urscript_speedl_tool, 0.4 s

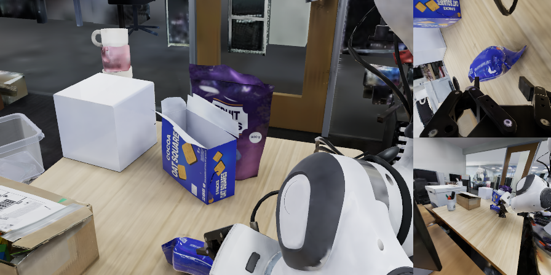R 5 478 494, -44 57 70, 23 82 -53, 66. Camera 532, 0 46 89, 100 0 0

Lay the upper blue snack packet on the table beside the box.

speedl(in_tool([-0.001, -0.009, -0.094, -0.29, 0.03, 0.01]), a=5)
rq_move(64)
